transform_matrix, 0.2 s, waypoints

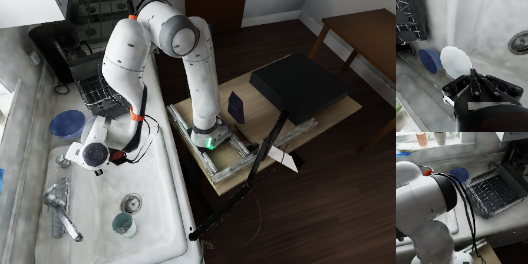R 532 -50 90, 24 -51 -82, 1 85 -53, 4. Camera 336 534 922, -28 -49 -82, -87 49 0
matrix: -0.971 0.010 0.239 0.532 -0.118 0.850 -0.513 -0.050 -0.209 -0.527 -0.824 0.090; gripper: 0.004

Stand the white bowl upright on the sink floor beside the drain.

matrix: -0.976 0.035 0.214 0.510 -0.089 0.835 -0.543 -0.026 -0.198 -0.549 -0.812 0.057; gripper: 0.000
